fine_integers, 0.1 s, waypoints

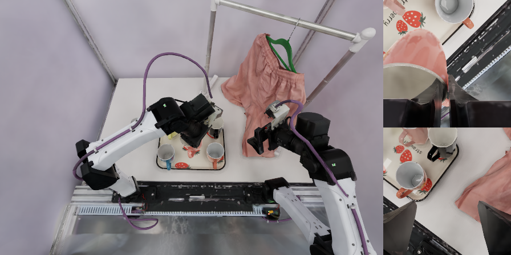R 178 -213 284, 68 50 -54, 57 -82 -3, 82. L 153 14 266, 21 -36 -91, -71 -70 11, 7. Camera -112 16 856, 49 3 -87, 1 -100 -3
17775,-21332,28355,-24024,-7317,-12933,8244,15284,1388,26611,26327,-10704,4891,650

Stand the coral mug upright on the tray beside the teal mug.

17867,-21604,28522,-24151,-7383,-13108,8280,15178,2634,25659,27045,-10958,4547,0
